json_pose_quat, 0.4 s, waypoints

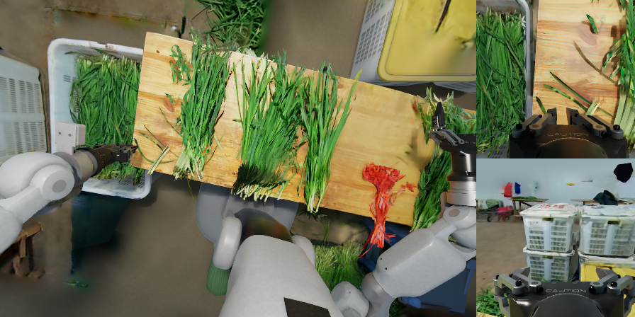R 541 -318 206, 92 28 -26, 29 -96 2, 101. L 172 468 89, 9 -5 -100, 13 -99 6, 16. Camera 345 174 723, -18 -4 -98, 29 -96 -1
{"right": {"position": [0.541, -0.318, 0.206], "rotation": [0.084, -0.784, -0.122, -0.602], "gripper": 0.101}, "left": {"position": [0.172, 0.468, 0.089], "rotation": [0.026, 0.997, 0.066, 0.042], "gripper": 0.016}}

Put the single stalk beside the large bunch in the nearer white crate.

{"left": {"position": [0.199, 0.314, 0.090], "rotation": [0.037, 0.996, -0.044, 0.074], "gripper": 0.017}}
